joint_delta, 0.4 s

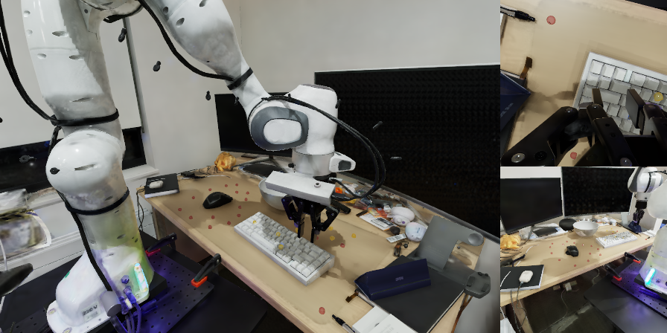R joints -35 1 -17 -145 1 145 -53, 285 -357 132, -1 3 -100, 1 100 3, 31. Camera -217 -560 503, 76 56 -34, 58 -81 -4

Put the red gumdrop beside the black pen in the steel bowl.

R427606472514579602321501
